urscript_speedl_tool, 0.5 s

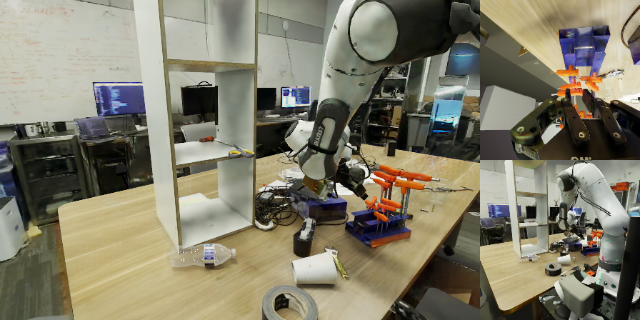R 410 345 758, 74 67 8, -16 6 99, 22. Camera 536, 0 28 96, 100 0 0

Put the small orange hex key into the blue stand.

speedl(in_tool([0.001, 0.000, 0.000, -0.01, 0.00, 0.00]), a=5)
rq_move(188)
